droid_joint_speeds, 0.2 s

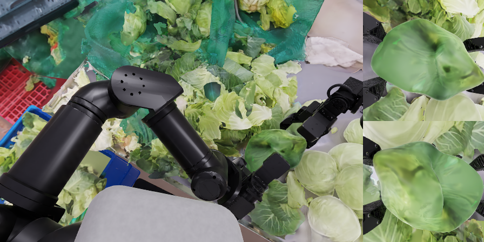R joints 87 -154 -60 -37 -17 -61 75, 501 -243 56, -21 7 -97, 39 92 -2, 57. L joints 92 179 65 -110 134 -12 73, 347 -168 47, 51 -20 -84, -39 -92 -2, 56. Camera 162 -2 813, 30 14 -94, 43 -90 0

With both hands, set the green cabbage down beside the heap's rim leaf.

[0.01, 0.03, -0.04, -0.04, 0.06, 0.01, -0.06, 0.42, 0.06, -0.02, 0.02, 0.02, -0.05, 0.03, 0.00, 0.41]
